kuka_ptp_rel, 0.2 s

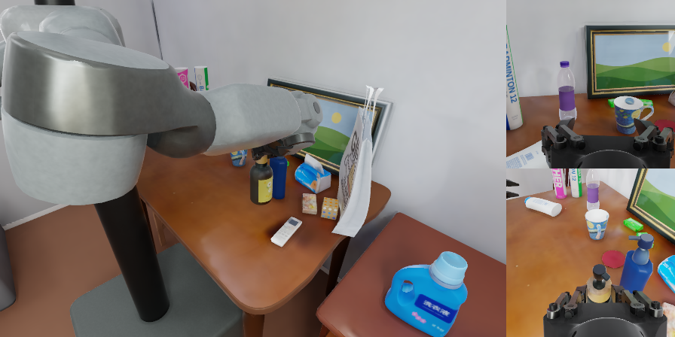R joints 39 -17 -87 114 46 -12 -52, 359 -279 245, 32 66 -67, 90 -43 1, 35. L joints 125 -74 -36 -135 -10 -2 0, 297 209 211, 95 -15 -28, -15 -99 1, 89. Camera -108 -781 614, 56 65 -51, 76 -65 0

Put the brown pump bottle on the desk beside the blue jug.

R: PTP_REL {A1 -0.75, A2 -6.37, A3 2.06, A4 -2.08, A5 -0.65, A6 -0.04, A7 -1.93}
R: GRIP(0.0)
